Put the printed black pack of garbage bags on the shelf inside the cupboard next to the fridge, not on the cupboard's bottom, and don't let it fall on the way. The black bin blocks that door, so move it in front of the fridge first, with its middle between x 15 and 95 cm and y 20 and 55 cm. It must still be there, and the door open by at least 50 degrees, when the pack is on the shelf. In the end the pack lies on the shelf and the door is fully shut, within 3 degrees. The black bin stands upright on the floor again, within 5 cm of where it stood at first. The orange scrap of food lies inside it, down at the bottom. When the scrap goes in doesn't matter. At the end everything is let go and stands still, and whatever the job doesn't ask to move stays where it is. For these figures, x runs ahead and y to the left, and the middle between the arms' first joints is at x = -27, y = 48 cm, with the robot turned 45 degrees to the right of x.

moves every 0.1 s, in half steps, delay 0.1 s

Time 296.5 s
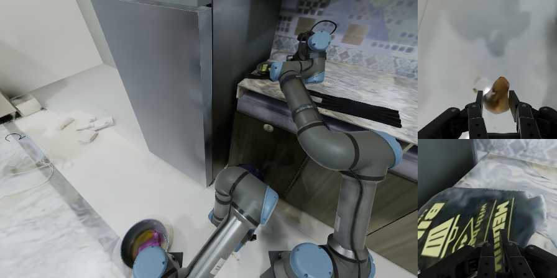C546 R614614504513559580599500484009 L543814331497600499600503493036

R507544519 L501386522501444504490
R504534499 L501386522501444504490
R502520500 L501388522501442504490
R501510498 L503386522501442504490
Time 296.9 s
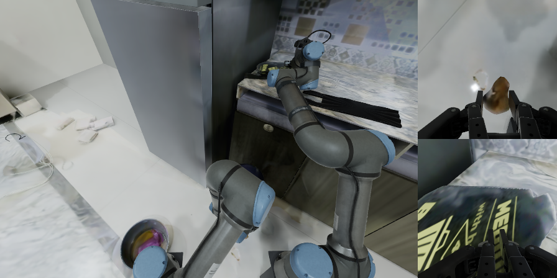C546 R615621507514558580599500483009 L544791335494600498594506533036

R501510498 L503386522501442504490
R501514498 L502388524501444504490
R501514498 L502392526499444504490
R501510498 L507404544501444504490
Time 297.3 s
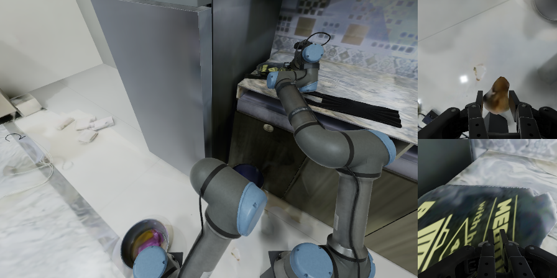C546 R615623506514558580599500483009 L544773339493600496579508561036

R501504498 L510416559501442504490
R502504500 L513440587501442504490
R502504500 L515456605501442504490
L519480627501446504490
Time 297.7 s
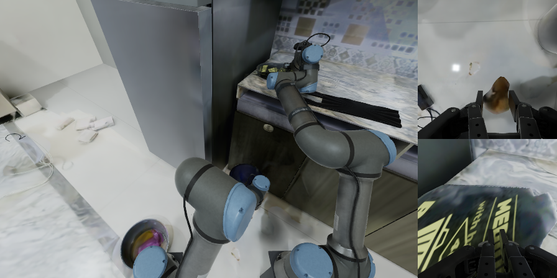C546 R615623506514558581599500483009 L547760353492599494551510585036

R502504500 L521498635499448504490
R501504498 L520512643499450504490
R501504498 L521516645499450504490
R502504500 L521518645501452504490
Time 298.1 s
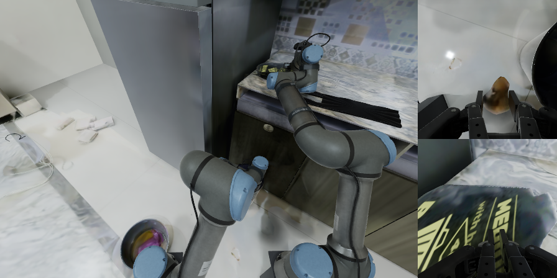C546 R615623506514558581599500483009 L551760382492599491517510598036

L521518645501452504490
L520518641501454504490
R502504500 L518518642499454504490
R502504500 L516516624499460502490
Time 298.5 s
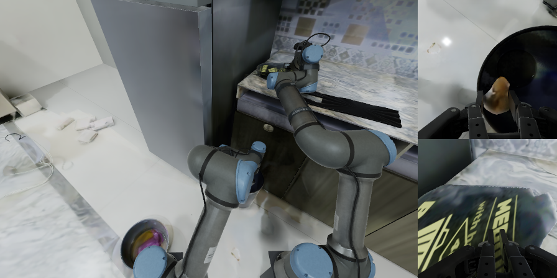C546 R615623506514558581599500483009 L555762405493599489491510599036

R502504500 L514516608499464502490
R502504500 L510512576500474502490
R502504500 L508512558500480502490
R502504500 L502508526500490500490
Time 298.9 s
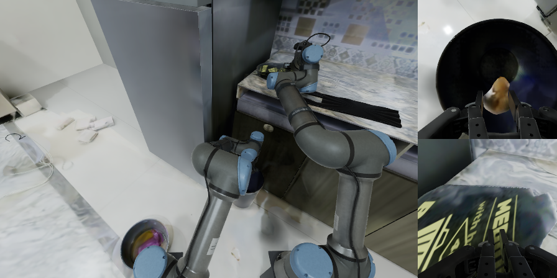C546 R615623506514558581599500483009 L557763421494599488472509596036

R502504500 L499506513
R502504500 L496504501
R502504500 L499502502
R502504500
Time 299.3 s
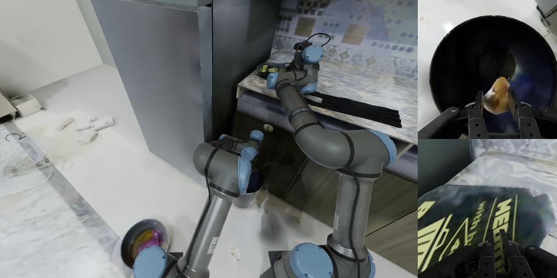C546 R615623506514558581599500483009 L557764423494599488470510595036

R502504500
R502504500
R502504500
R502504500
R502504500
R502504500
R502504500
R502504500
R502506500 L501530498499500502490
R502506500 L503560495497500503490
R496506484 L504606491493502504490
R492506469 L507628486491502504490
R487506454 L508646484489502505490
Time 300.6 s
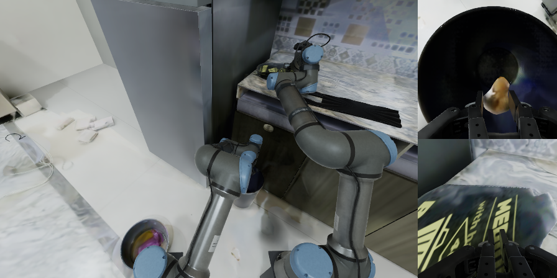C546 R614623503514557581599500483010 L558784421491598483471514595036

R484504450 L508648484491500506490
R483506447 L508648484491500504490
R483506447 L506650482493500504490
R483504448 L501644479495500503490
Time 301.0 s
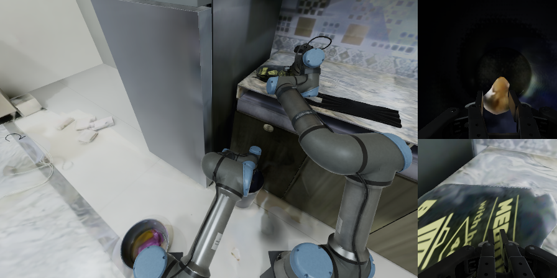C546 R611623495514557581599500483010 L559808419489597478470518594036

R483504448 L497642478
R483504447 L493618481
R483504447 L494598483
R483504447 L495568489
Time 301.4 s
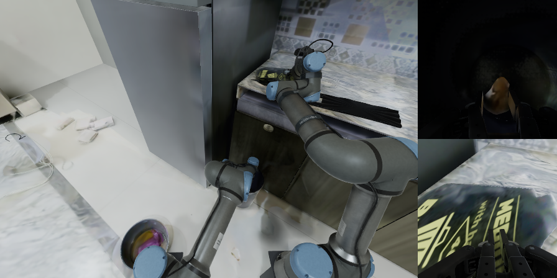C546 R608623485514557581599500483010 L558830416488597478470518594036

R483504448 L499556494
R483504447 L500542498
R483504448 L501538498
R484504452 L500522498
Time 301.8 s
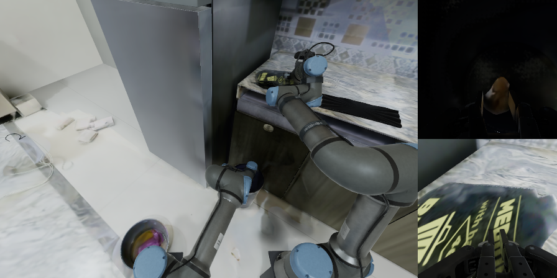C546 R605623475514557581599500483010 L557840415488597478470518594036

R487504456 L501510498
R491504473 L500500498498500500518
R497504486 L500500498498500500518
R500482500 L500500498498500500518
